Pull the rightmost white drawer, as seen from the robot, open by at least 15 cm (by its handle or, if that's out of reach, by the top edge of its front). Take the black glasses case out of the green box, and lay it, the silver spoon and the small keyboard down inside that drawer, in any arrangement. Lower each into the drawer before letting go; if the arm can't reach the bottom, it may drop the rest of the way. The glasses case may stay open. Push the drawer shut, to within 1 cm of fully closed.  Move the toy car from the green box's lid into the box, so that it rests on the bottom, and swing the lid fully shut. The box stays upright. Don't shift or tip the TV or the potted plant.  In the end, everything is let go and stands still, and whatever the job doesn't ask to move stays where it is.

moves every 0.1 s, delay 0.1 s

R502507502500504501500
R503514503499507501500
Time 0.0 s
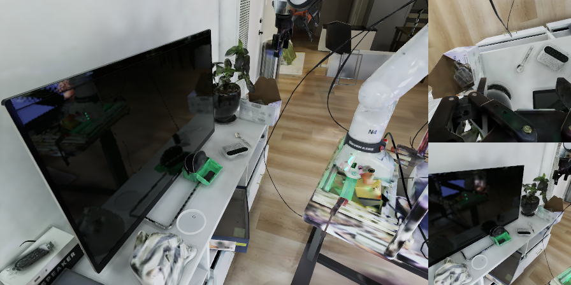C534 R574563530508597521440522423088e656490434

R507530507499516503494
R510543512498523504494
R514560517497531506490
R517572519496538507494
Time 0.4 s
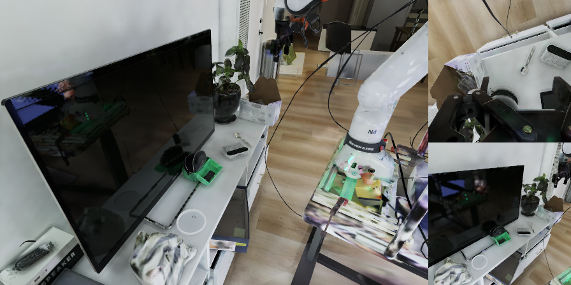C534 R576571532510598519430520432081e654489436

R518581521496543508489
R519585521496545509493
R518586521496546509489
R518586521496547509494
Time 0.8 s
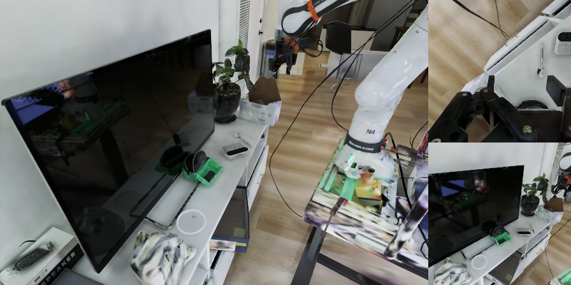C534 R582595538509599511407513465068e646488443

R518585521496547508489
R517586521496548508493
R514586520496545508488
R512586519496541508494
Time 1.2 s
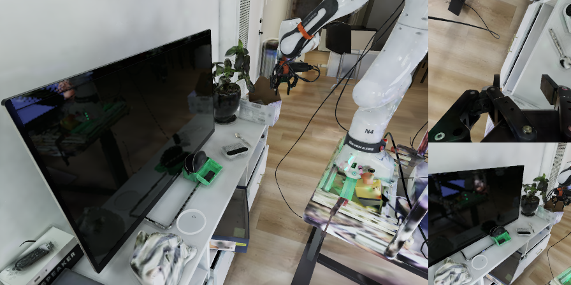C534 R587620543505600504401504511056e636489457

R508587518498528507492
R505589517500517506500
R502591515502509506495
R499592513502504506500
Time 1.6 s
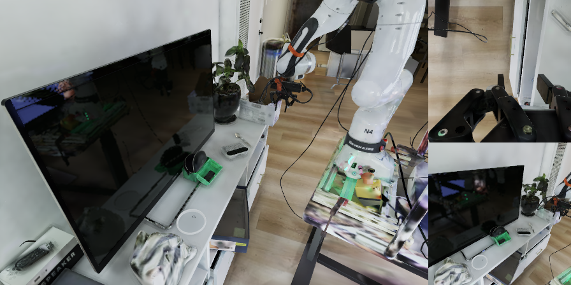C534 R590645547498600501408497538047e625496475

R497593513502501506500
R495593515502500506500
R494593517503500507495
R494594518503500507495
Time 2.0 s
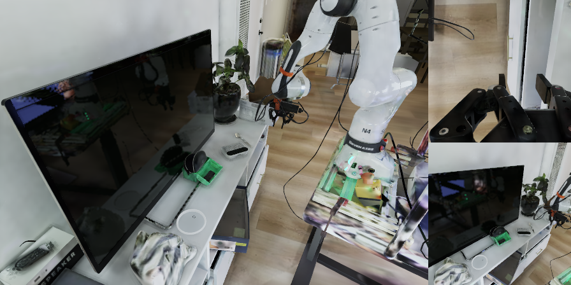C534 R590671549493600504409492540043e617510495

R494588517502500507495
R493582517502500507500
R492569516502500506500
R492557516503500506500
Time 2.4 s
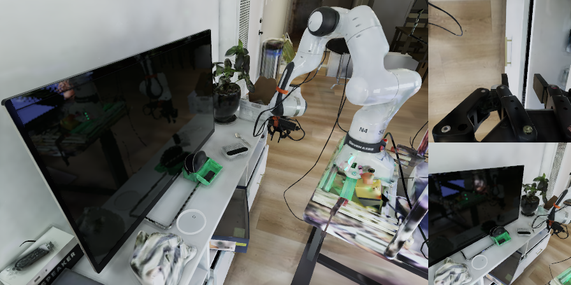C534 R590696550488599505409487540038e618531514

R492542514503499505500
R493530512503499504500
R495517511502499503500
R495508509502499502500
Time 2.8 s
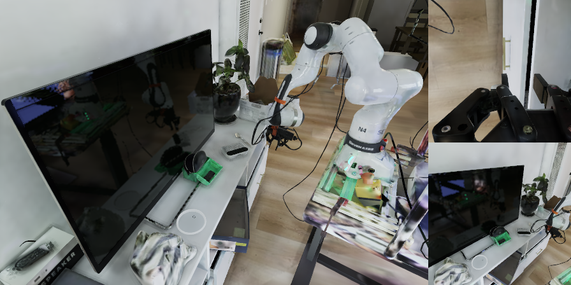C534 R589709552485599506410483541038e620545521

R496502508
R497499506
R498499505
R499499504
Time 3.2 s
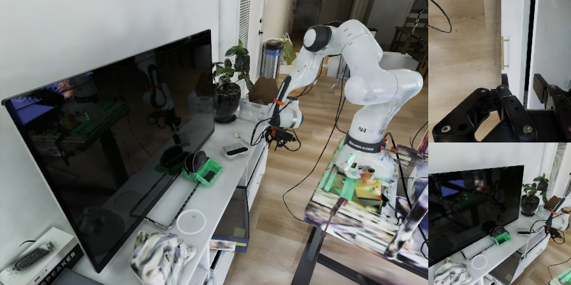C534 R588711553484598507410482541038e621547521

R499499503
R500500502
hold
hold
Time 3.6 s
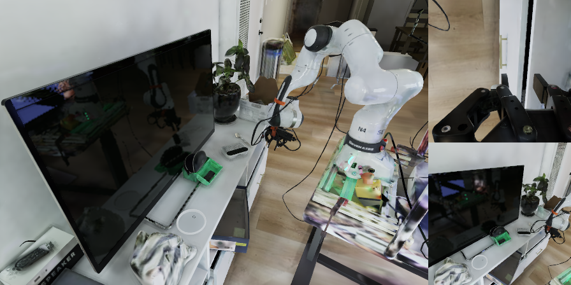C534 R588710554483598508410481540038e621547522

hold
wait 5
R499508501500500501500
R498517501500500502500
R496535502501500504500
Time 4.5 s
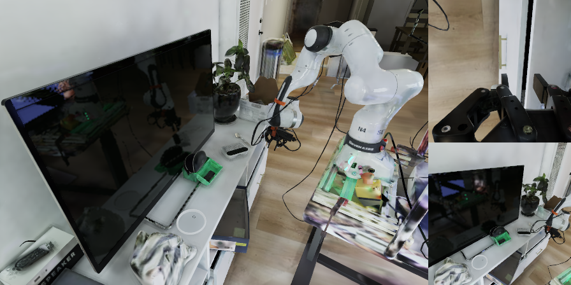C534 R588711554482598508410481539038e622549522

R495551503502500506500
R495564504503500507500
R494572505504501508500
R491568507504501507500
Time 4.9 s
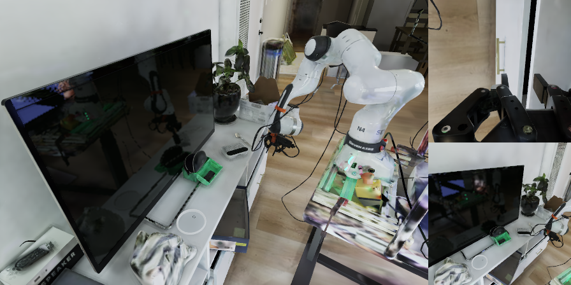C534 R586723554478597509411476538038e626561525

R487562509503501506500
R482552512502501504500
R478543515502501503500
R476537515
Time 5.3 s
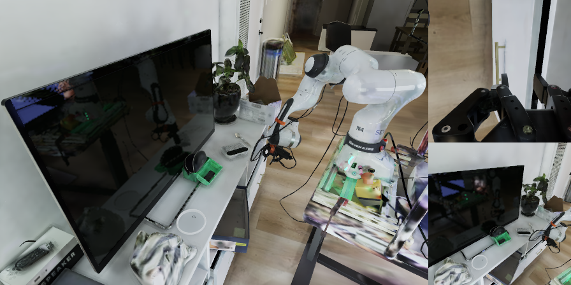C534 R584740555472595511413470538038e630580526

R476534513
R479530510
R482526507
R487522505
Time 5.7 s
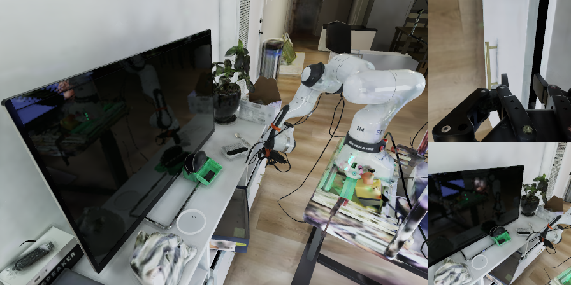C534 R578748559471595513413468538038e628590523

R491520504
R494515502
R496510501
R496507500
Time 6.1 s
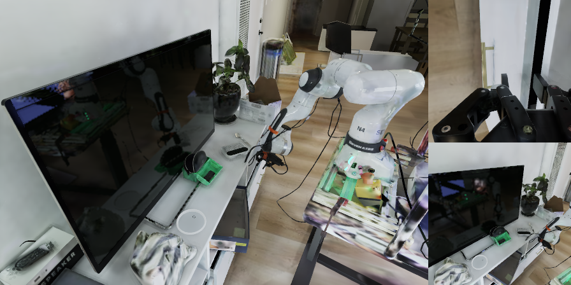C534 R576752560470595514413467537038e626595521

R495505499
R493504499
R493504499
R493504498498500498500
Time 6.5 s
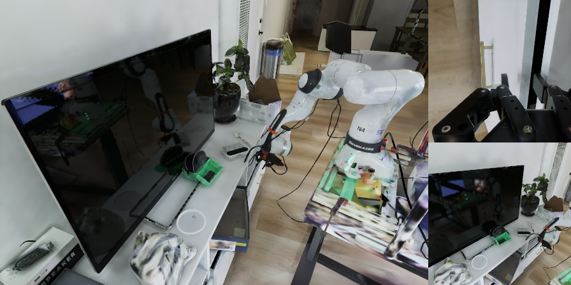C534 R575753561470594514413467537038e625597521

R493505499497501498500
R492506499498501498500
R492507499
R492507499
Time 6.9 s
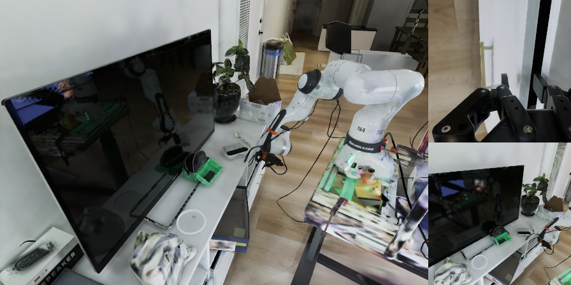C534 R575754561471595514413468537038e625597521

R492508499
R494508499
R496508498
R498508497
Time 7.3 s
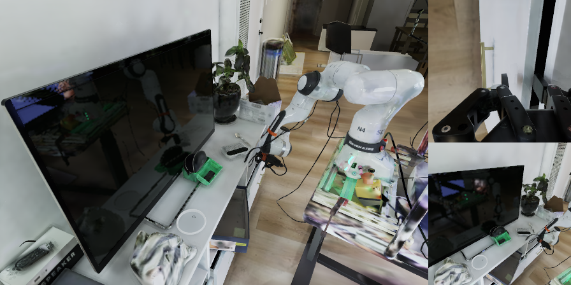C534 R575755561471595514413468537038e624598520

R500508496
R502508496
R504509495
R508509493497501499500
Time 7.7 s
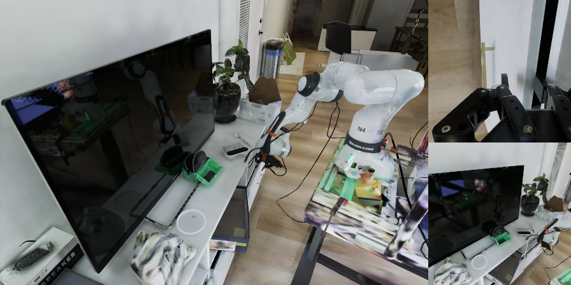C534 R575756561471595514413468537038e624599520

R512509491497501499500
R518509488497501498500
R525509485497500498500
R533509482497500497500
R539509479496500496500
R546508476496500495500
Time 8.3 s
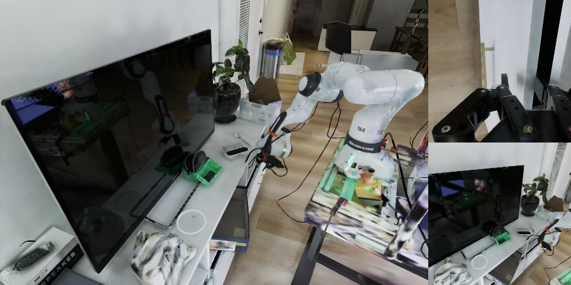C534 R577757560471595514413468538038e626600520

R551507473496499493500
R556505471495499492500
R559503469494499491500
R500500500500500500500
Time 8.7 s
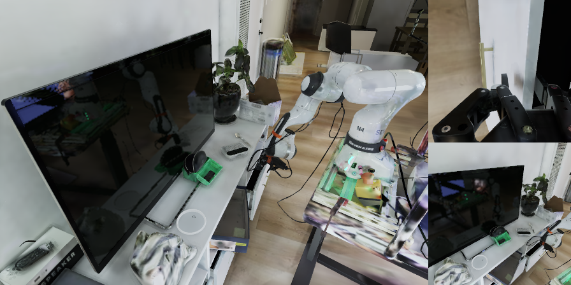C534 R584758557473595514413469539038e629600520

R500500500
R495500502
R497500500
R499501499
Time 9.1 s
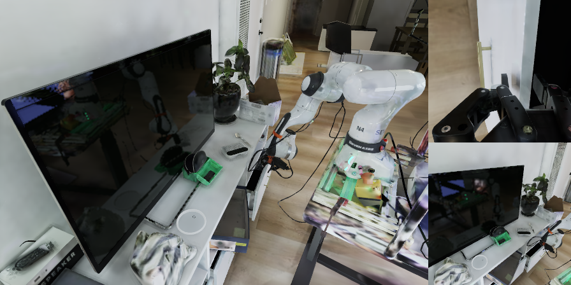C534 R584758557473595514413469539038e630600521

R500501499
R500501499
R501502497499499499500
R503502496
R504502495498498499500
R506501495497498499500
R508501494497498499500
R510501493497498498500
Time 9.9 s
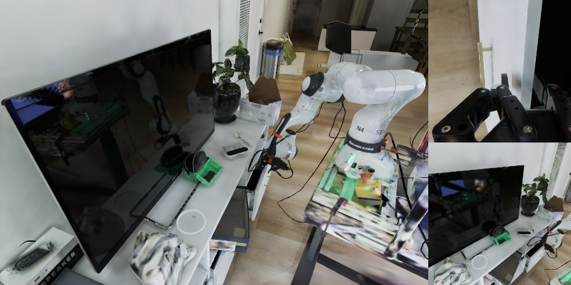C534 R585758557473595514413469539038e630600521

R514501491497498497500
R517501489496498497500
R520500486496498496500
R526500484495498495500
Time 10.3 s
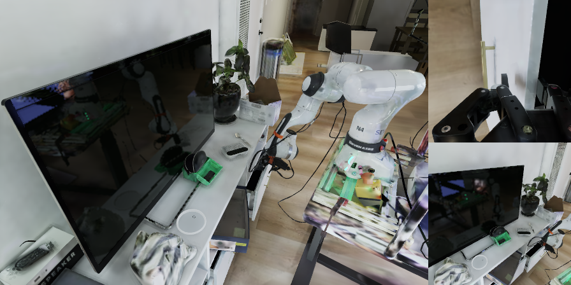C534 R586759557473595514413470539038e631600521

R534500480495498494500
R541499477495498493500
R548499474494499492500
R552499472494499492500
R555499472494499491500
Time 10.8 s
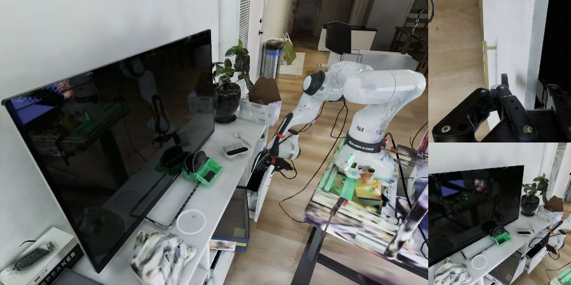C534 R591759555476596512412473539038e632598521

R555498471494499491500
R555497472494499491500
R554496473494499491500
R553495474495499491500
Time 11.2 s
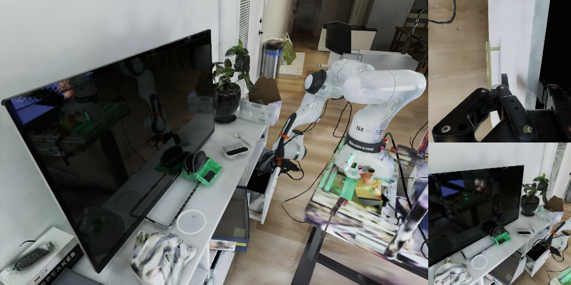C534 R602760550480598509411478539038e634596522

R552494474495500492500
R551493475495500492500
R551493475495500492500
R550492476495499492500
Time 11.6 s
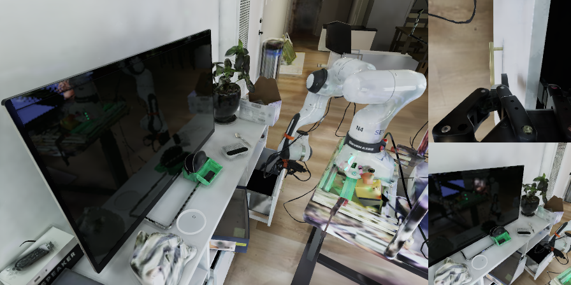C534 R612760545485599507410483539038e636595523

R549492476495499492500
R543493479495500492500
R537493481496500493500
R529493485496500494500
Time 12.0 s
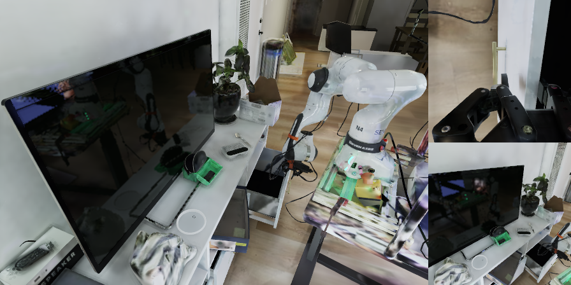C534 R620759542489599505409488539038e638593524

R523493488497500495500
R518493490497500496500
R517493491497500496500
R516493491497500496500
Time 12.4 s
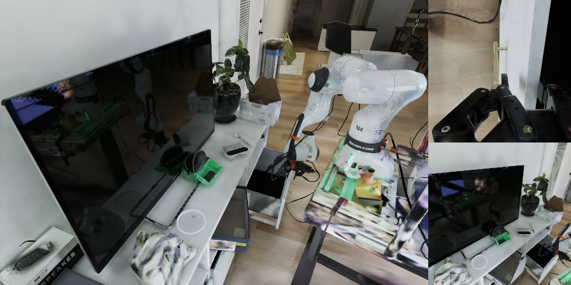C534 R623759541491599505409490539038e638593524

R516493491497500496500
R515493491497500496500
R512493493498500497500
R507494495
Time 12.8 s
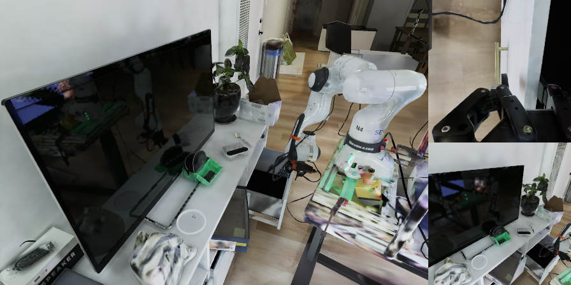C534 R626759539492600504409491539038e638592524

R503494497
R500496500
R498498501
R498500502
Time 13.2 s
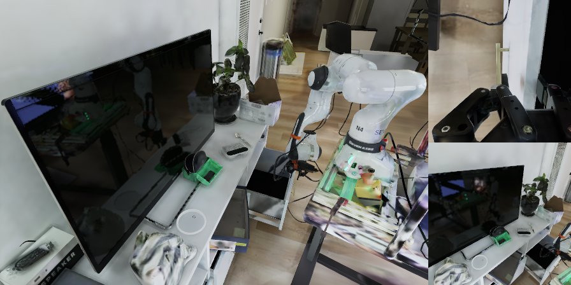C534 R627758538494600502408494539038e638590524

R498501502
R498502503
R498502503
R498502503
R498502503
R498502503
R498502503
R498502503
R498502502
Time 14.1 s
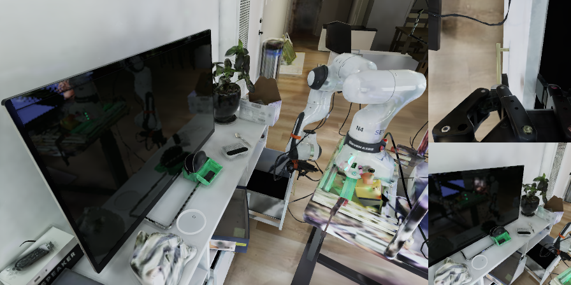C534 R627757538494600502408494539038e637590525

R498502501
R498502500
R498502499
R498502499
R496494500
R494486501
R489469503
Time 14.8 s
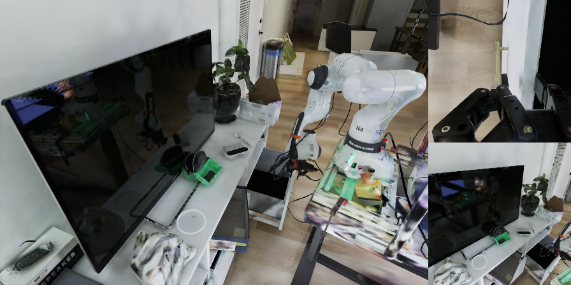C534 R627757538494600502408494539038e637589525

R486452505
R479438498
R474430491
R464426477498501497500
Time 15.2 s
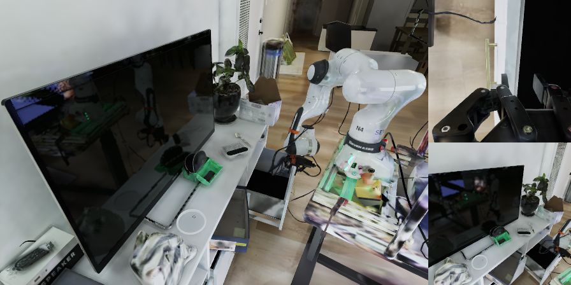C534 R622749541493600503408492538038e635582526

R457424466498501496500
R452423459499501495500
R450422456499502495500
R452421456500502495500
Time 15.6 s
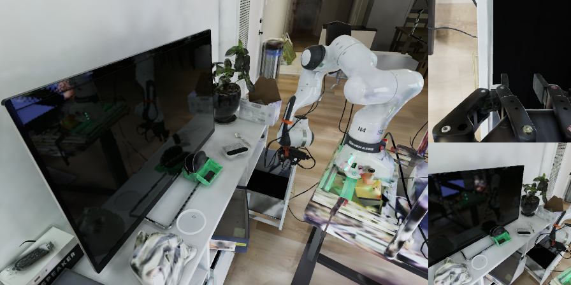C534 R607732534494600501408494538038e622564524

R454420458500502495500
R456420460500502495500
R457421460499502496500
R456421460499501496505
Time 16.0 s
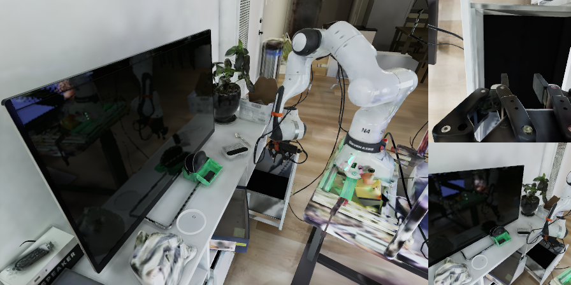C534 R590713523497600500408498538038e604546513

R456421460499501497505
R457421461500500498514
R458421463501500498511
R459422463501499498518
